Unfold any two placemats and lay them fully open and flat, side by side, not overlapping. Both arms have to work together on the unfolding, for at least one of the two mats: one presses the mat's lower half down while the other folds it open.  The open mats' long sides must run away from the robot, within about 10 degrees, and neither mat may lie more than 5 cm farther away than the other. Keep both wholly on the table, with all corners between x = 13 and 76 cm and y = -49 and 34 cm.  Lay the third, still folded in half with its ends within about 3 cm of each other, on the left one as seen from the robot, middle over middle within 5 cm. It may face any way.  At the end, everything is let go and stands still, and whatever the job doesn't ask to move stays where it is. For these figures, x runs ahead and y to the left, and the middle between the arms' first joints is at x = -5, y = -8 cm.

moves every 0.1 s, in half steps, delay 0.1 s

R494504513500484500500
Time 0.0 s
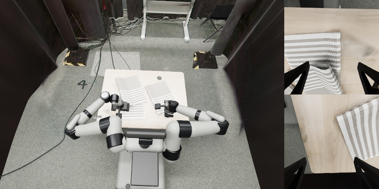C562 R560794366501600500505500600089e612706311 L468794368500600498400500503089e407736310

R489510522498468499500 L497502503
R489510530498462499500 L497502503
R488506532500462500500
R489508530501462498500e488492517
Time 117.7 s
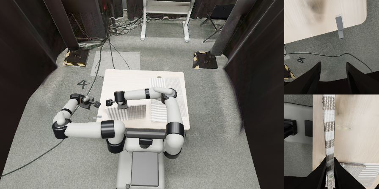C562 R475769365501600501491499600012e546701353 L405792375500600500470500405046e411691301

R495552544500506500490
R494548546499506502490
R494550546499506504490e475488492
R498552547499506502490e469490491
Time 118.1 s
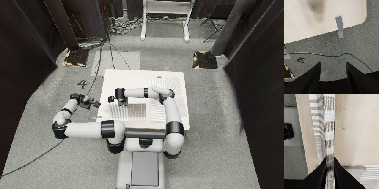C562 R475780375500600501497499600012e543703353 L405792375500600500470500405046e411691301

R496522532
R488520532504500501490
R490540539504500501490
R495552551508502500490
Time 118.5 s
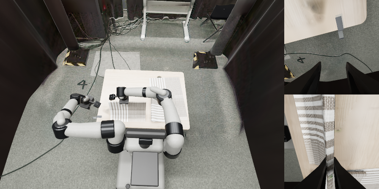C562 R475787383501600503499497600012e540703352 L405792375500600500470500405046e411691301

R498534527
R492532525506500502490
R490542539510498501490
R495554549513498500490
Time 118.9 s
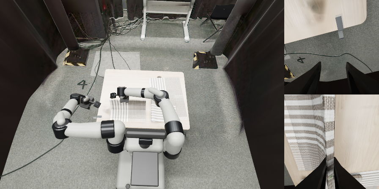C562 R475795391501600508501492600012e536707352 L405792375500600500470500405046e411691301

R498534527506500500490
R494534525506500502490
R489548534508498502490
R494556534508498502490
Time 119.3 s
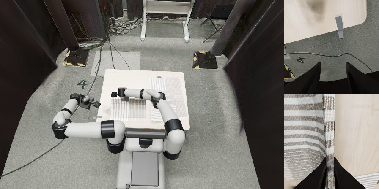C562 R475803399501599514501486599012e533713351 L405792375500600500470500405046e411691301

R497562524
R495562522
R491548510
R488534498
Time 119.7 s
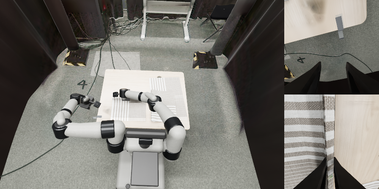C562 R476815406501598518501482598012e528721350 L405792375500600500470500405046e411691301

R488526498
R493516496497498501535
R494508494497500501535
R494504494497500501527
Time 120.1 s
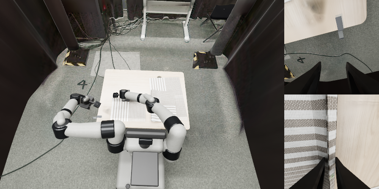C562 R475819407501598518501482598029e525724349 L405792375500600500470500405046e411691301

R495500496500500500507
R496500499
R494500498
hold
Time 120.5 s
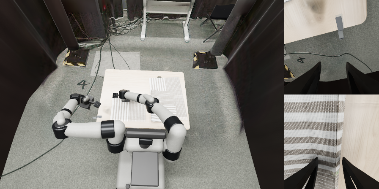C562 R474819406500598517501483598045e526723349 L405792375500600500470500405046e411691301

R516468482500498500500
R533436462500496500500
R532448485
R525478514e523492507
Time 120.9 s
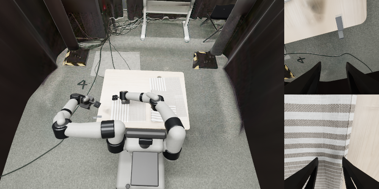C562 R475813399498599515497485599045e532720351 L405792375500600500470500405046e411691301

R515498513e510506503
R504502499
R497500495
R497500497
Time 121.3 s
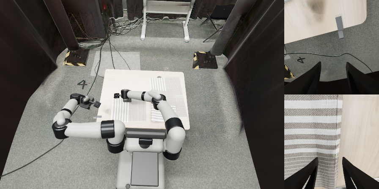C562 R479812402500598518499482598045e535718352 L405792375500600500470500405046e411691301

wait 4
R507494490503488499500
R514490483505476497500
R519488491505476497500
R523486499507480498493
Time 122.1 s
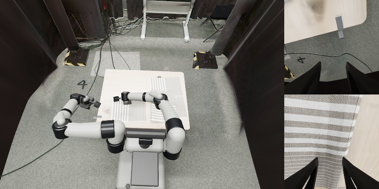C562 R478812397499599517488483598045e538717352 L405792375500600500470500405046e411691301

R527488494508476496493
R520490489507476498500
R519488493507476498500
R523492493507476498500
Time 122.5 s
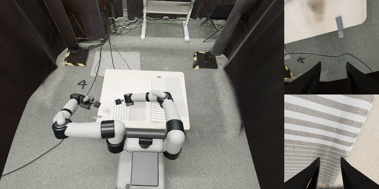C562 R482810393497598519473481594038e544712353 L405792375500600500470500405046e411691301

R524492489507476498500
R516492496506486500500
R513492498506486500492
R515492492507480498492
